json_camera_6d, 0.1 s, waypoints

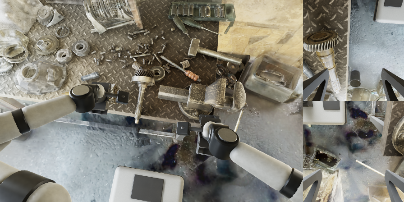R 190 135 803, -1 36 93, 15 -92 36, 89. L -189 10 873, 1 33 95, -9 94 -32, 74. Camera 1000, 0 -34 -94
{"right": {"position": [0.190, 0.135, 0.803], "rotation": [-0.988, -0.145, 0.048, 0.153, -0.920, 0.361], "gripper": 0.089}, "left": {"position": [-0.189, 0.010, 0.873], "rotation": [0.996, 0.080, -0.035, -0.087, 0.942, -0.324], "gripper": 0.074}}

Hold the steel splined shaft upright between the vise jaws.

{"right": {"position": [0.190, 0.135, 0.803], "rotation": [-0.988, -0.145, 0.048, 0.153, -0.920, 0.361], "gripper": 0.089}, "left": {"position": [-0.199, -0.012, 0.902], "rotation": [0.998, 0.055, -0.023, -0.060, 0.941, -0.333], "gripper": 0.075}}
